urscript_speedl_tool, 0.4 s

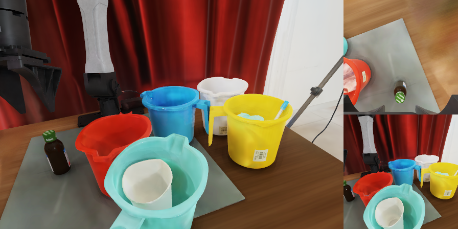R -256 153 366, 0 93 -36, -100 1 3, 52. Camera 310, -3 45 89, 100 7 0

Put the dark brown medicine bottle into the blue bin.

speedl(in_tool([0.000, 0.000, -0.002, 0.01, 0.01, 0.00]), a=5)
rq_move(68)
